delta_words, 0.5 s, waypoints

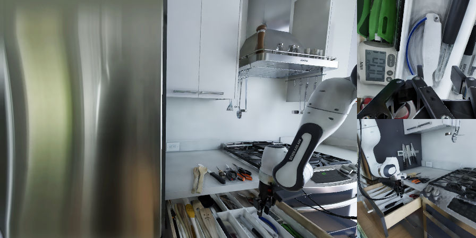R 427 515 656, -4 100 7, -93 -1 -36, 44. Camera 437, 0 9 100, 100 -2 0

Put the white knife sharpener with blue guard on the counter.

R left 1 down 53 away 5 cw 1 close 1
